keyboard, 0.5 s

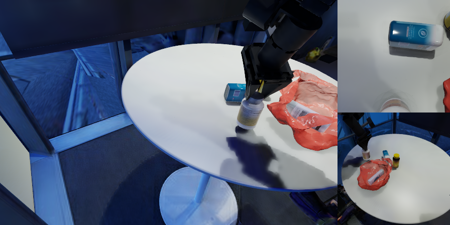R 230 256 385, -1 89 46, 100 -2 7, 36. Camera 371, 2 64 77, 100 -4 0

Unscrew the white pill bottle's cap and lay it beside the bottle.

> d1 f19 s6 e2 x36
